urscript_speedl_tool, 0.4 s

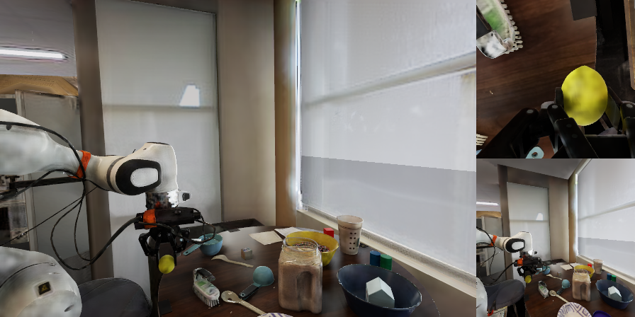R -212 345 648, 2 100 2, -97 3 -23, 45. Camera 410, 0 7 100, 100 2 0

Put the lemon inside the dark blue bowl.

speedl(in_tool([-0.034, -0.270, -0.084, 0.01, -0.01, 0.22]), a=5)
rq_move(242)
